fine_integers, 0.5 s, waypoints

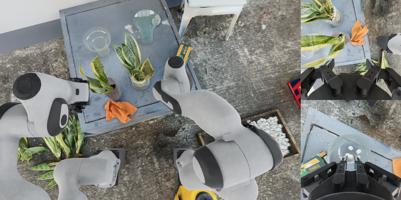R 459 -140 452, 0 0 -100, -66 76 0, 18. L 325 278 721, 20 2 -98, -98 -1 -20, 85. Camera 127 -37 1394, 26 2 -97, -1 -100 -2
45907,-13968,45204,10979,-29386,45,1757,32534,27771,72060,-21185,20907,-1922,8493

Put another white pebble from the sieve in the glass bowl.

46738,-13687,41318,10981,-29419,38,0,32533,27769,72059,-21185,20908,-1922,8496
